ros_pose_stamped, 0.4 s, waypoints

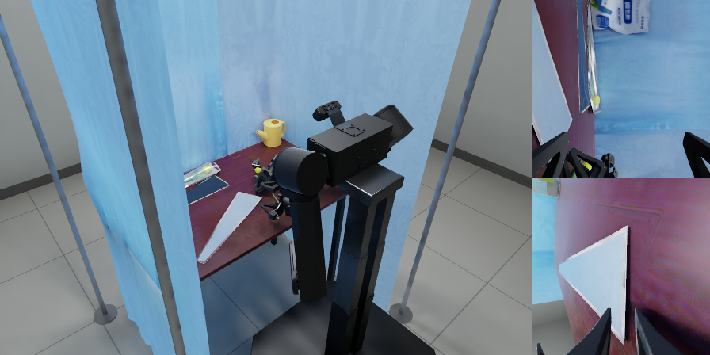R 465 -5 23, -1 85 -53, 27 -51 -82, 20. L 310 86 128, 92 39 2, -2 -1 100, 99. Camera -641 853 1045, 64 -52 -56, -63 -77 0
right_pose: {position: {x: 0.4647, y: -0.0054, z: 0.0231}, orientation: {x: -0.865, y: -0.122, z: -0.061, w: 0.482}}
right_gripper: {position: 0.0201}
left_pose: {position: {x: 0.3100, y: 0.0859, z: 0.1277}, orientation: {x: 0.386, y: 0.583, z: 0.596, w: 0.395}}
left_gripper: {position: 0.0990}

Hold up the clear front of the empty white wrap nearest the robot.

right_pose: {position: {x: 0.4625, y: -0.0047, z: 0.0203}, orientation: {x: -0.867, y: -0.121, z: -0.059, w: 0.480}}
right_gripper: {position: 0.0200}
left_pose: {position: {x: 0.3099, y: 0.0859, z: 0.1276}, orientation: {x: 0.387, y: 0.583, z: 0.596, w: 0.395}}
